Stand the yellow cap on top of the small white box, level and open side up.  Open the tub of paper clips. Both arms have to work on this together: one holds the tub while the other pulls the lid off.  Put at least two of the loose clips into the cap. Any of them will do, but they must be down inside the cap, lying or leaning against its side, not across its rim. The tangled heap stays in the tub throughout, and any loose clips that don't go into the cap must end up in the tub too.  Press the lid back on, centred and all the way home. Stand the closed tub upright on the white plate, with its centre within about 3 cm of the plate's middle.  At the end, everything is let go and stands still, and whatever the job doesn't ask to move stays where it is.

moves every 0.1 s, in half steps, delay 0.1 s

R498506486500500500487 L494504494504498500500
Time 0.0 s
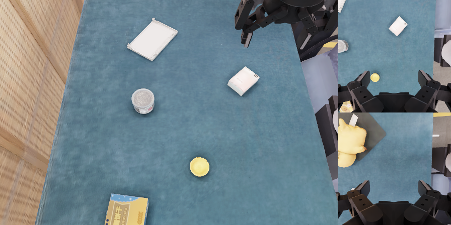C563 R551588450498600500599502490085e670505439 L543592325503600501600497493085e658504315

R493510472498500500487 L488508490508498502500
R489520448498500500491 L480514482516496502500
R485524438 L478516480518496502500
R485526434498498500500 L476516480518496502500
R485526434 L474514480518496502500
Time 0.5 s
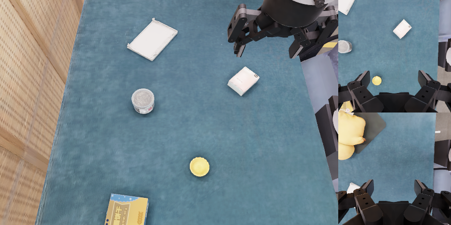C563 R549592440498600499600502491072e668504440 L539594321501599512600500496085e655503314

R485526438496500500500 L474514482518496502500
R483526434 L474514478520496502500
R483526434496500500500 L474514480518498502500
R485524436 L474514482518498502500
R485524436496498500500 L472514483518496502500
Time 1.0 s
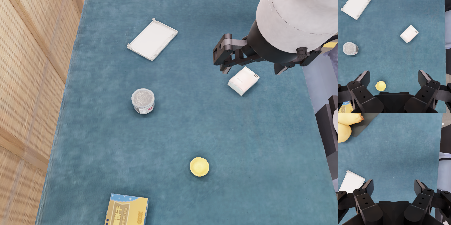C563 R545599423498600496600502491072e660501440 L533598316499596527600502499085e647500311

R485524436 L474514482520496502500
R483524434 L474514480520496502500
R483524434498500498500 L474514482518496502500
R483524434 L472514483518496502500
R483524436496500500500 L472514481518496502500
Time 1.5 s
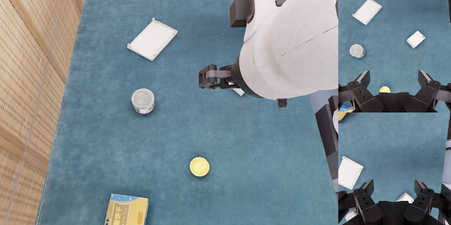C563 R542605406499600494600501493072e650499439 L527602311496590542600503504085e637498308

R485524434 L474514478520496502500
R487524434496498500500 L474512480518496502500
R485526434 L474512482518496502500
R483526436496500498500 L472512483518496502500
R483526434 L472514481520498502500
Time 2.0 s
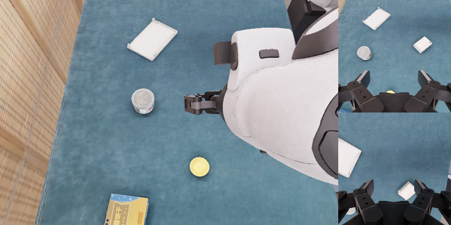C563 R538611390499600492600501494072e638497436 L521605306492583556600503509085e625497307

R483524434496500500500 L472514479520498502500
R483524434 L472514481518496502500
R485524438 L472512481518496504500
R485524436498498500500 L474512480518496504500
R483524434 L474512476520496502500
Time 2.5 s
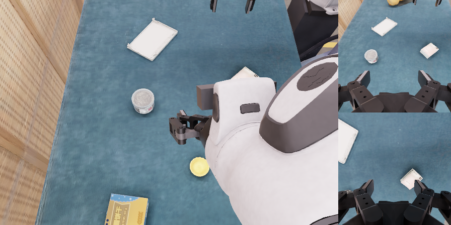C563 R535617373499599489600501494072e625498432 L514609301488572568599504513085e609499307

R483526436 L474514478518496502500
R483526436498500500500 L472514481518496502500
R483524434 L474514480518496504500
R483526438498498500500 L474514478520496504500
R483526434 L474516476520496502500
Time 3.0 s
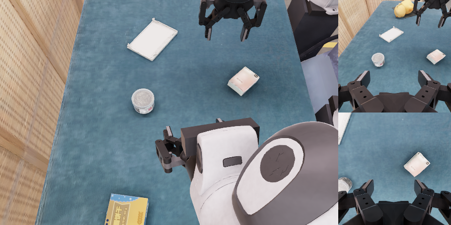C563 R531624356499599487600501495072e611501428 L508612295484560579598503518085e593504307

R483526434498500498500 L474516478520496502500
R483524436498500500500 L474516480520496504500
R483524436496498500500 L476516480520496504500
R483526436 L476516480518496504500
R483526436 L474518480518496502500
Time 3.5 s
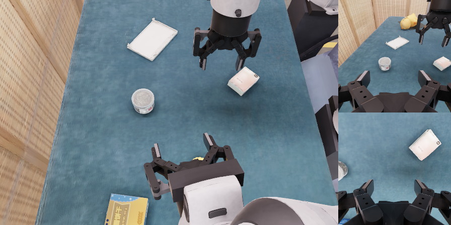C563 R528630340499599484600500497072e598508422 L502617290480545587597501522085e578513303

R481526436498500500500 L476518482514496502500
R483524436 L478520480508498502500
R481526438 L478520480
R481526436498498500500 L476520482
R483528436 L478524482
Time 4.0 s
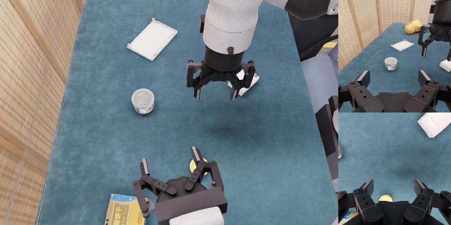C563 R524636323500598482600500497072e588517414 L497622285477538590597500525085e570521298

R481528438 L478526482
R483532438500500500500 L480524482
R485532436498500500500 L480524482
R483536442 L482526482
R481538444 L480528482
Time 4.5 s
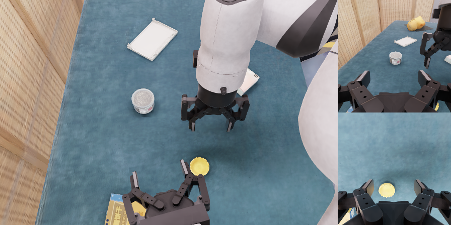C563 R521644307500598480600499498072e581528405 L492628281477538590597500525085e564528294

R483536446 L488516490
R487532454 L494504498
R487524468 L500496502
R492514484
R494512486
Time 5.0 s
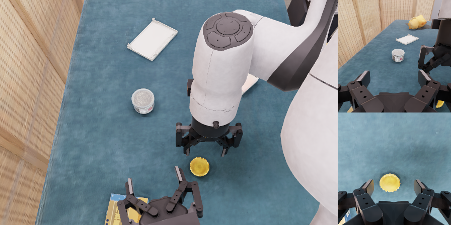C563 R518652295500598480600499498072e578540397 L490631279477538590597500524085e562531293

R496514486
R494518484
R494516488
R494510490
R496508490
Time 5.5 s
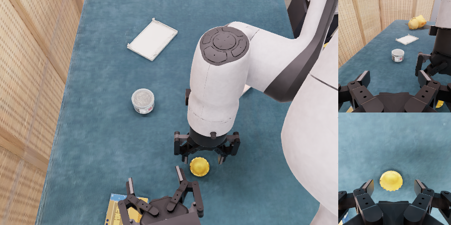C563 R517655292500598480600499498072e577544394 L490631280477538590597500524085e562531293

R496512488
R496514490
R496508496
R498504500
R498500502
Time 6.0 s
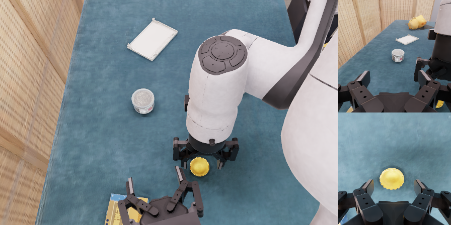C563 R517657290500598480600499498072e577548392 L490631280477538590597500525085e562531293

hold
R494514498
R490526492
R490532490
R494528494
R498512500
